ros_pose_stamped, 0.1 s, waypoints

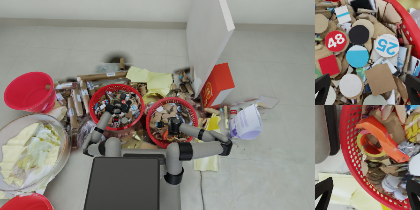R 305 -175 325, 1 1 -100, 100 1 1, 89. L 518 210 290, 55 -19 -81, -36 -93 -2, 89. Camera -131 -49 1504, 48 -1 -88, 0 -100 2
right_pose: {position: {x: 0.3045, y: -0.1751, z: 0.3247}, orientation: {x: 0.702, y: 0.712, z: 0.006, w: 0.001}}
right_gripper: {position: 0.0892}
left_pose: {position: {x: 0.5180, y: 0.2104, z: 0.2899}, orientation: {x: 0.935, y: -0.177, z: 0.303, w: 0.046}}
left_gripper: {position: 0.0893}

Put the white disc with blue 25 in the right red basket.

left_pose: {position: {x: 0.5281, y: 0.1804, z: 0.2699}, orientation: {x: 0.944, y: -0.136, z: 0.299, w: 0.042}}
